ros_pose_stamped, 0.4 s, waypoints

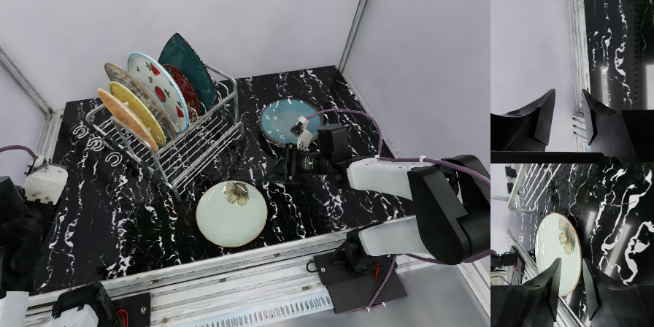R 253 -146 79, 48 74 -47, 23 -62 -75, 26. L 186 412 200, 72 43 -54, -7 -74 -67, 36. Camera -120 2 716, 56 -11 -82, -20 -98 0
right_pose: {position: {x: 0.2527, y: -0.1464, z: 0.0787}, orientation: {x: -0.857, y: 0.004, z: -0.277, w: 0.435}}
right_gripper: {position: 0.0257}
left_pose: {position: {x: 0.1859, y: 0.4121, z: 0.1996}, orientation: {x: -0.861, y: 0.171, z: -0.356, w: 0.321}}
left_gripper: {position: 0.0356}

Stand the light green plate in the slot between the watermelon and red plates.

right_pose: {position: {x: 0.2401, y: -0.1438, z: 0.0634}, orientation: {x: -0.868, y: 0.000, z: -0.245, w: 0.431}}
left_pose: {position: {x: 0.1862, y: 0.4114, z: 0.1995}, orientation: {x: -0.862, y: 0.173, z: -0.354, w: 0.320}}
